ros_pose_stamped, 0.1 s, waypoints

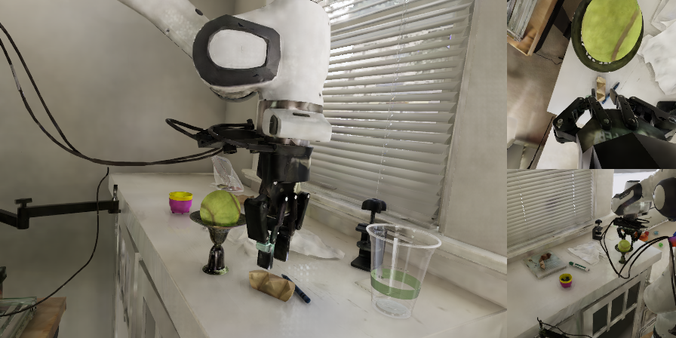R 491 -150 54, -2 -1 -100, 79 61 -2, 40. Camera 317 -591 241, 29 95 -13, 96 -28 9
pose: {position: {x: 0.4913, y: -0.1503, z: 0.0537}, orientation: {x: -0.439, y: -0.898, z: 0.008, w: 0.006}}
gripper: {position: 0.0397}

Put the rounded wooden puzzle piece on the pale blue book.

pose: {position: {x: 0.4879, y: -0.1476, z: 0.0345}, orientation: {x: -0.440, y: -0.898, z: 0.003, w: 0.001}}
gripper: {position: 0.0404}
